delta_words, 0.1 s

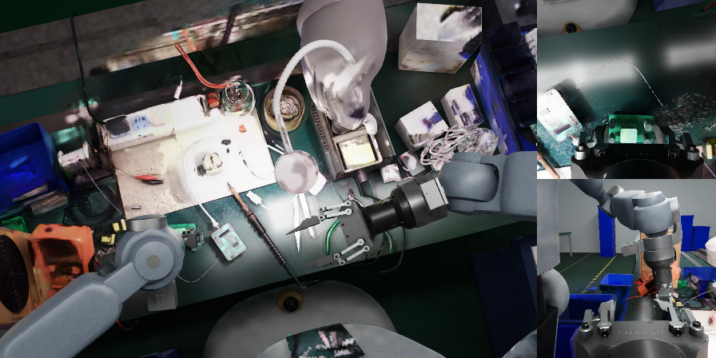R 49 931 64, -92 17 -34, -35 0 94, 54. L -174 1100 100, -1 98 20, -100 0 -9, 61. Camera 1108, 0 98 19, 100 0 0

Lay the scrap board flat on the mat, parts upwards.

R tipaway 0 open 2 L right 0 tipaway 0 open 14
